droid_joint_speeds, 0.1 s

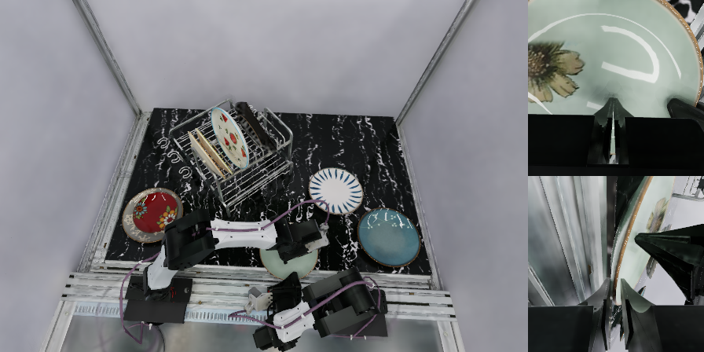R joints 113 110 42 -47 55 30, 59 -115 20, 86 10 -51, 50 6 86, 8. L joints -73 119 83 -36 -1 -2, 134 -99 27, 12 -30 -95, -94 -33 -1, 0. Camera -144 -25 994, 51 2 -86, 5 -100 1

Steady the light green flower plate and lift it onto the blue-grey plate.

[-0.01, 0.03, 0.02, -0.01, -0.02, 0.01, 1.00, 0.02, -0.28, -0.04, -0.23, 0.01, 0.02, 1.00]
